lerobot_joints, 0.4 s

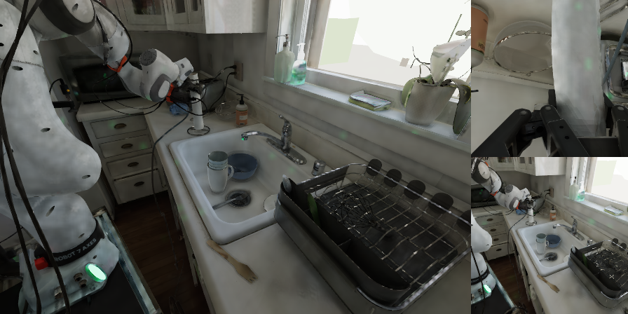R joints -129 -20 164 -120 25 195 -13, 657 380 212, 75 34 -56, -41 91 -1, 44. Camera 65 -525 501, 58 61 -54, 72 -69 0
{"j1.pos": -129.3, "j2.pos": -19.6, "j3.pos": 163.6, "j4.pos": -120.0, "j5.pos": 24.7, "j6.pos": 195.0, "j7.pos": -12.8, "grip.pos": 50}

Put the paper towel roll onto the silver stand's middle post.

{"j1.pos": -131.9, "j2.pos": -21.1, "j3.pos": 165.4, "j4.pos": -119.7, "j5.pos": 21.3, "j6.pos": 196.8, "j7.pos": -9.1, "grip.pos": 50}
